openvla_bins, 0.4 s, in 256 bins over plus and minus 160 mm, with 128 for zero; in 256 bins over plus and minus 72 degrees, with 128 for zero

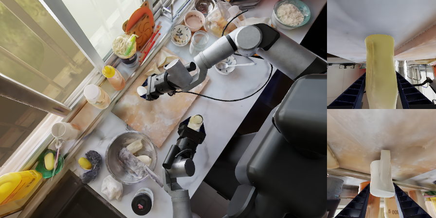R -104 -87 997, -55 14 82, -7 98 -21, 50. L 157 59 972, 36 -59 73, -90 -43 10, 61. Camera 1039, 0 -21 -98

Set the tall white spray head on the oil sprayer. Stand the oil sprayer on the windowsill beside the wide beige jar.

142 126 80 128 128 115 21 95 152 113 128 129 133 51
